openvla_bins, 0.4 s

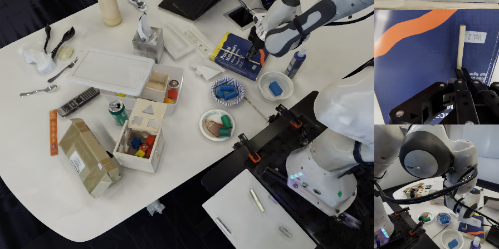R 282 -309 1188, -21 36 91, -48 77 -41, 4. Camera 978, 1 -46 -89

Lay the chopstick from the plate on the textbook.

128 128 129 128 127 127 72
